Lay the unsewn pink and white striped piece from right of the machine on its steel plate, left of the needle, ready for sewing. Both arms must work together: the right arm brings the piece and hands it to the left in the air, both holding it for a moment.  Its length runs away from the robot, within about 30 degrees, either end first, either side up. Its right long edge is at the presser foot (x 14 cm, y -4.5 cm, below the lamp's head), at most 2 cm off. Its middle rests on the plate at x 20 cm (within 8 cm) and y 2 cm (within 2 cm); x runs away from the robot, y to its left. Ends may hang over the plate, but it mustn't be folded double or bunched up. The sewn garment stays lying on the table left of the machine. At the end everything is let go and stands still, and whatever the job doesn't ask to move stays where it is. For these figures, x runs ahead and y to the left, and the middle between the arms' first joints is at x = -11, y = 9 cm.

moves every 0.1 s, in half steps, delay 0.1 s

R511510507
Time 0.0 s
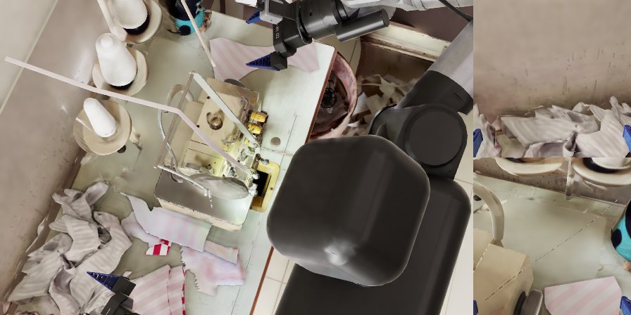C573 R504761396419559501500498600104e608677371 L419759260417524551552499585103e534755196

R523522514500502500500
R543542532498508501500
R558554540499510503500
R570566548499510503494
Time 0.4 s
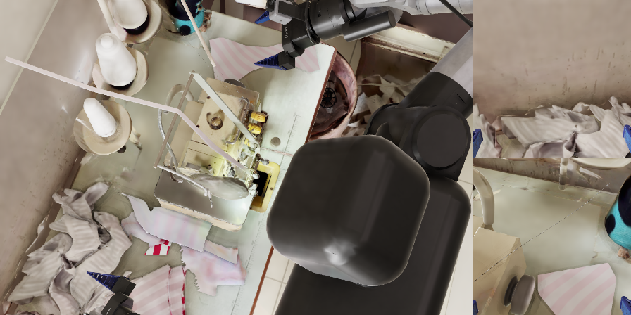C573 R513769402419558504504498600104e611683369 L419759260417524551552499585103e534755196

R574572551498510501494
R577574556498512501494
R576574554499512503500
R569570551499510503500
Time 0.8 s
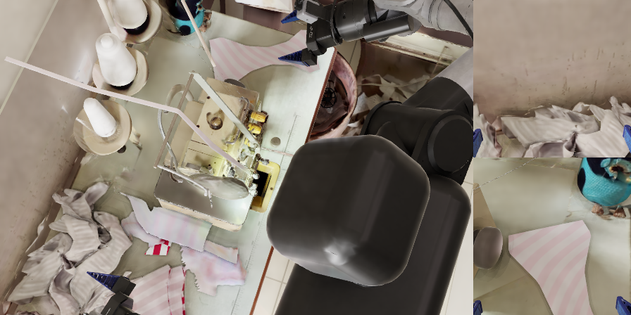C573 R528784412418557509511499599096e615697365 L419759260417524551552499585103e534755196

R565564547498510501500
R549546538500508500500
R535532526
R513514513
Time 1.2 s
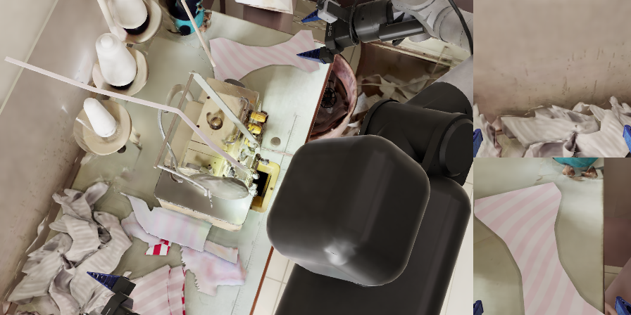C573 R539794419418556512515500599096e615708362 L419759260417524551552499585103e534755196

R503504505
hold
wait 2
R490512499
R480524498499500498500
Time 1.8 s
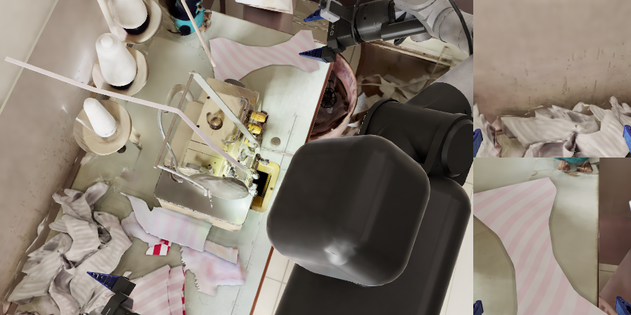C573 R539795420418556513515500599096e613710363 L419759260417524551552499585103e534755196

R463540497499502494495
R451552497499502491495
R444554493497498492500
R445556494497498492500
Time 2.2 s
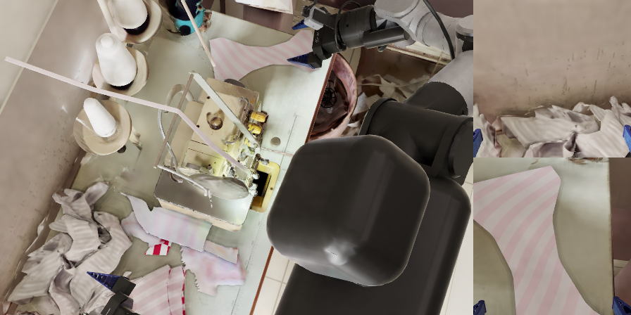C573 R530806419422561512516500599092e607714366 L419759260417524551552499585103e534755196

R454546498500500493500
R463538497499500494500
R483528499
R498520501
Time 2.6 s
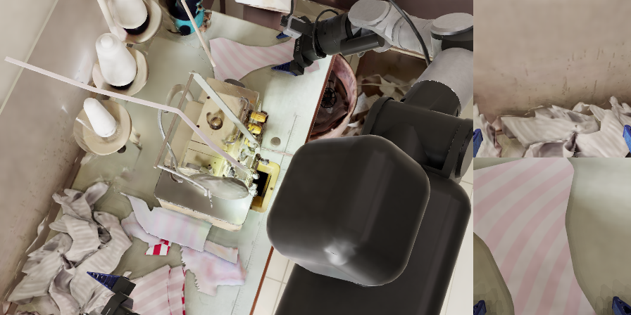C573 R522814418424564512516501599092e601719368 L419759260417524551552499585103e534755196

R511514503
R514508503
R517504504
R518504506
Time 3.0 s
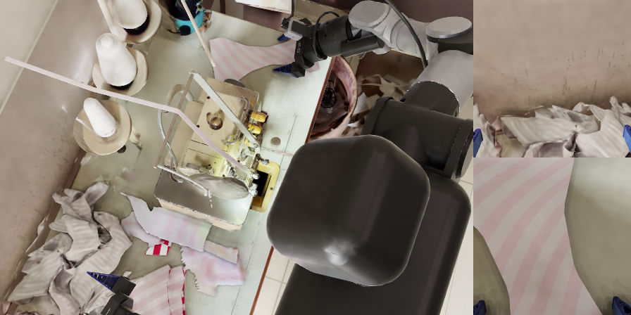C573 R525816418424564511515500599092e601721367 L419759260417524551552499585103e534755196

R527502490500506500500
R535502476500510500500
R540502461500510500500
R541500460500510500500
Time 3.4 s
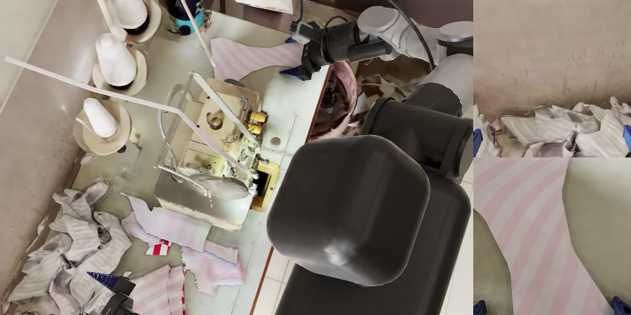C573 R531816415425564516521500598092e606720364 L419759260417524551552499585103e534755196

R543502459499510498500
R541502460499510498500
R543500459500510500500
R543500459498512501500
